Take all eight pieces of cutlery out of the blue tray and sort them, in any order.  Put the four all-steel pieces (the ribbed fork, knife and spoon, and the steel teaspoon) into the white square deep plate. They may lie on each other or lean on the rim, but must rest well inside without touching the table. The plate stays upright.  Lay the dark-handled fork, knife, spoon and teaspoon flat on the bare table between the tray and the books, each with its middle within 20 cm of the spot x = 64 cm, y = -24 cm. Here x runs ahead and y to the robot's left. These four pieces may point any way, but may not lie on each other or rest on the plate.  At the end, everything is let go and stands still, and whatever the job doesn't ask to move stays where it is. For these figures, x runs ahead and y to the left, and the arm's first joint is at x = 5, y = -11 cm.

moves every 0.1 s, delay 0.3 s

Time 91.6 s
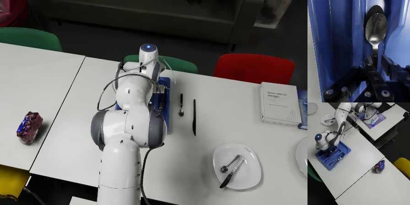C557 R496769437500600497400500503022e483655330

R500504503
R500502503
R500502503
R500502503
R500502503
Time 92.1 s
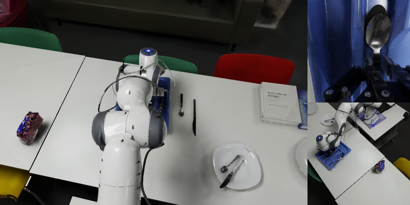C557 R496773437500600497400500503022e483657331

R500502501
hold
R499501499500501500478
R499499499500501500478
R499498499500500500481
R499498500500500500488
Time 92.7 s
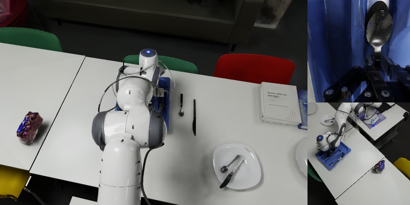C557 R496774438500600499400500503021e483657331

R499498499500500500488
R500498499500500500488
R500498499
R500498499
R500498499
R500498499
R500496499
R500493499
R500485499
R500478499
R500470498
R500464496
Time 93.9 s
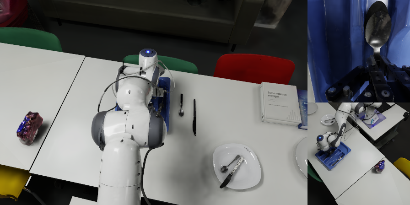C557 R495773438500600500400500503012e483656331

R500464494
R500467492497500500490
R501478492497500500490
R501489492497500500490
R501497492497500500490
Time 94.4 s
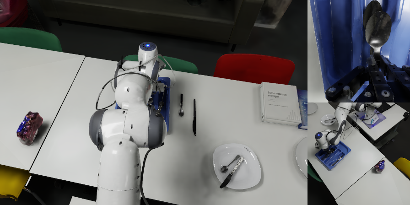C557 R495762440500600502400500503012e483651329

R501501493497500500490
R501501494497500500490
R501500495
R501499497
R501499498
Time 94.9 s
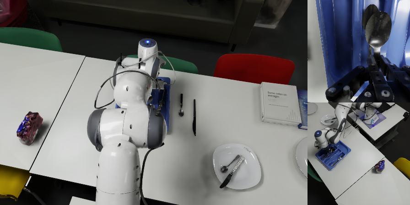C557 R495758439500600502400500503012e483647327

hold
R500498501
R500499502
R500500502
R500500502
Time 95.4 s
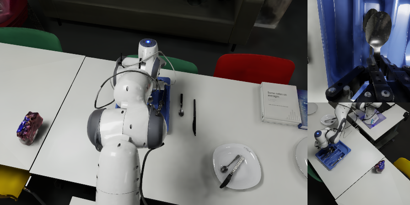C557 R496758437500600500400500503012e483647327

R500501502
R500501502
R500501502
R500501502
R500502501
R500502501
R500502501
R510502496
R521502491
R532502486
R539501480500500501490
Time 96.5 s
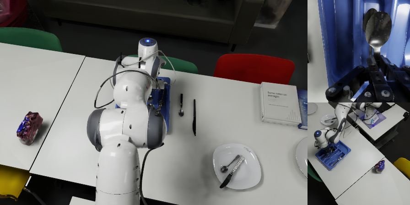C557 R496757437500600500400500503012e483647327

R542500477
R542497475
R540494475
R538493475502499501490
R536493475503499501490
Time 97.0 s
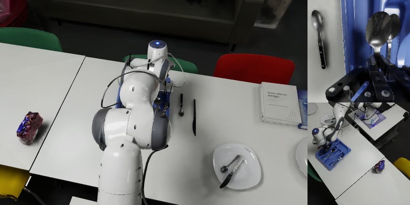C557 R509759433501600498400502505012e487646326

R535494475503499501490
R535495475503499502490
R536495475503498502490
R537495475503498501490
R537495475503498501490
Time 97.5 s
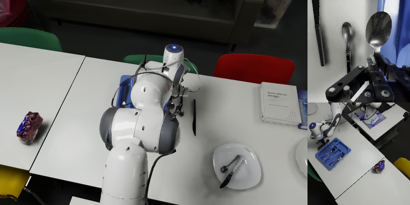C557 R525758426501600497400502507012e493643324

R537495476503498501490
R536495476503498501490
R536495477503499501490
R536495477503499501490
R536495478503498501490
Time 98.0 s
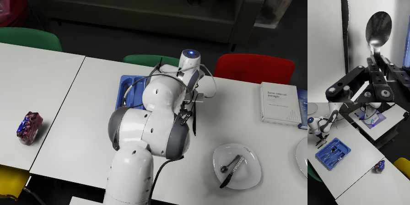C557 R541758418501600497400501507012e499641321

R536495478503498501490
R536495478503498501490
R536495478503498501490
R534502479503498501490
R532509481503498500490
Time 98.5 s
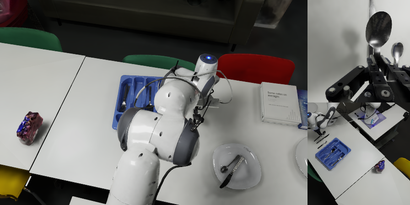C557 R557757411501600497400501508012e505640318

R521521487503498500490
R511529494503498500490
R504533499503498500490
R500526502503498500490
R500522504503498500490
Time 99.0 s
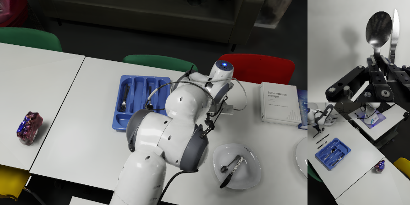C557 R570759404500600497400500509012e510641316

R500517505504498500490
R500515506504498500490
R500514506504498500490
R500514506504498500490
R500513507504497500490
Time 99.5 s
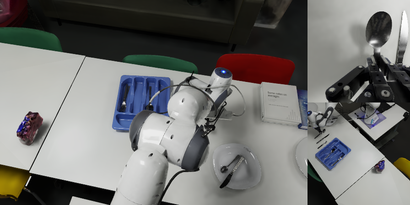C557 R570768402500600496400500509012e511645318

R500513507503497500490
R500513507503498500490
R501510507504498500490
R501507508504498500490
R501505508504498500490
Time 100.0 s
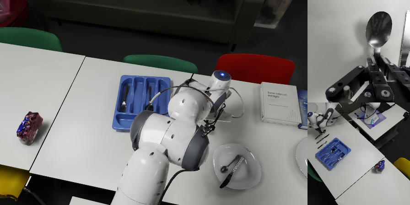C557 R570771402500600496400500509012e512646319

R501504508504498500490
R501503507504498500490
R500504507504498500490
R500504505503498501514
R500503502502499501509
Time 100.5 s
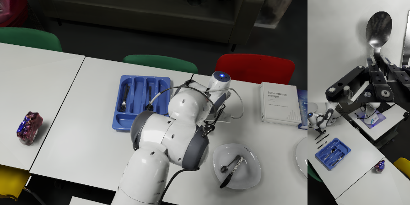C557 R570773402500600497400501509012e512647319

R501501500501499500509
hold
hold
hold
hold
